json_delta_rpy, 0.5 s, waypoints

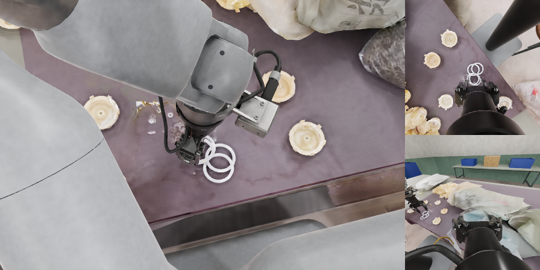R 300 -428 234, 73 34 -59, 41 -91 -2, 88. L 311 83 16, 0 0 -100, -79 62 0, 46. Camera 49 193 844, 32 -14 -94, -25 -97 6

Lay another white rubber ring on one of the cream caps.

{"left": {"position": {"x": -0.3, "y": 0.4, "z": 32.2}}}
